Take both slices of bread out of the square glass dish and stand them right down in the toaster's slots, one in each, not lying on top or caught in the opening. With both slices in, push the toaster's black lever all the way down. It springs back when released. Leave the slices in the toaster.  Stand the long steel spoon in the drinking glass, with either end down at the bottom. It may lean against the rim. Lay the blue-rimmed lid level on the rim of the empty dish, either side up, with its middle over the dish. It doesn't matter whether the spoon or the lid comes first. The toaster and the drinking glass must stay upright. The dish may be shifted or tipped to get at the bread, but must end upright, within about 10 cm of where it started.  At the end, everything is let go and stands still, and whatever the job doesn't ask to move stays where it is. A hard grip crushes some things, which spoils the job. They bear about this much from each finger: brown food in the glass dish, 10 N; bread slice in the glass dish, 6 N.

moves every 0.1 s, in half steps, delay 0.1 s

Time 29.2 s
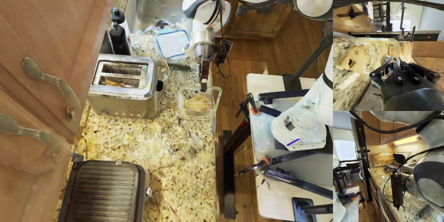C563 R535667356494518402497402482010e593569365

hold
hold
hold
hold
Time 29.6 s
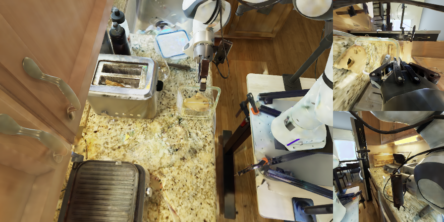C563 R535667356493517402499402483010e593569366

hold
R501496497
R501496497
hold
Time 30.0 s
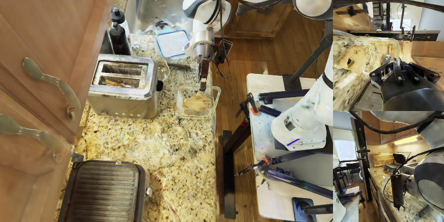C563 R535667356493517402499401483010e593569366

hold
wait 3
R499500474509500499490
R496500449516500499490
R495502419523502499490
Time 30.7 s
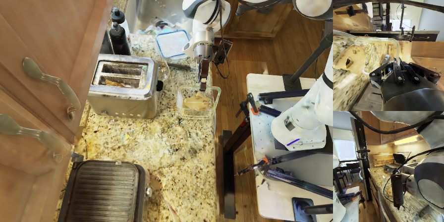C563 R534667355494518402499402482010e594568364

R497498393529502497490
R497494376538504496490
R499496367547504494490
R493500366557506495490
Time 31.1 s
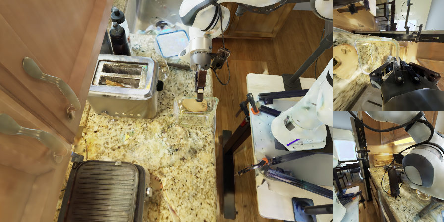C563 R530669341496531405499405469010e599563356

R490504366563506496490
R486504374567506495490
R482504382570506496490
R477504397571506497490
